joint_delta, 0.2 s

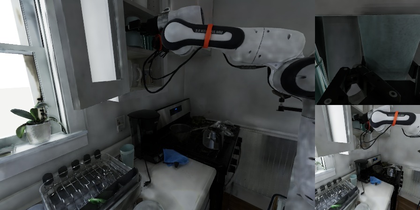R joints 1 3 19 -77 5 171 -5, 692 238 800, 93 36 1, -36 93 0, 71. Camera 90 616 582, 73 -65 -23, -67 -74 -3

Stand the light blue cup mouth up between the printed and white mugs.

R500502500506491492506460
